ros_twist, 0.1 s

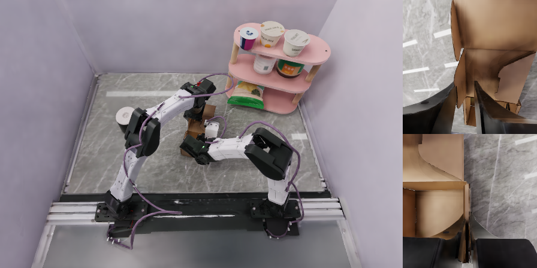R 283 -41 37, 76 -19 -63, -24 -97 0, 6. L 403 28 89, 40 6 -92, -25 -95 -17, 27. Camera -187 17 949, 51 -3 -86, -2 -100 3

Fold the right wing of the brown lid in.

right_twist: {linear: {x: 0.000, y: 0.000, z: 0.000}, angular: {x: 0.00, y: 0.00, z: 0.00}}
right_gripper: {position: 0.000}
left_twist: {linear: {x: 0.006, y: -0.001, z: 0.007}, angular: {x: 0.00, y: -0.06, z: 0.00}}
left_gripper: {position: 0.013}
